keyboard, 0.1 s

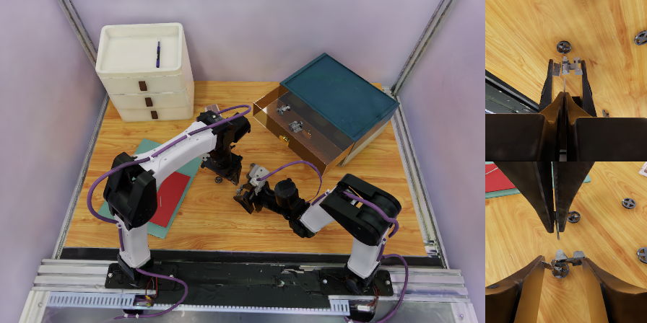R -15 905 419, -83 24 50, 52 1 85, 45. L -36 841 428, 1 100 2, 53 -2 85, 0. Camera 957, -1 86 51, 100 1 0

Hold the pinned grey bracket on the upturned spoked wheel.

R> f1 x6 L> f2 x1
